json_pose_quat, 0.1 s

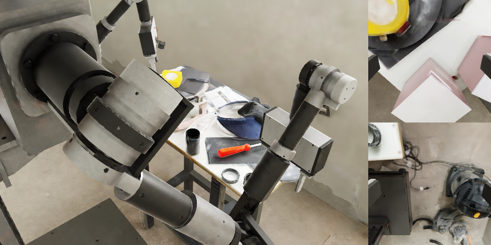R 397 -421 166, 0 0 -100, -2 -100 0, 82. L 490 265 151, 10 -9 -99, -62 -78 1, 82. Camera -158 -720 795, 49 61 -62, 78 -63 0
{"right": {"position": [0.397, -0.421, 0.166], "rotation": [0.002, -1.000, 0.008, -0.001], "gripper": 0.082}, "left": {"position": [0.490, 0.265, 0.151], "rotation": [0.027, 0.943, -0.327, 0.060], "gripper": 0.082}}

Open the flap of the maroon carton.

{"right": {"rotation": [0.003, -1.000, 0.008, -0.001]}, "left": {"position": [0.490, 0.263, 0.144], "rotation": [0.025, 0.943, -0.327, 0.060], "gripper": 0.081}}
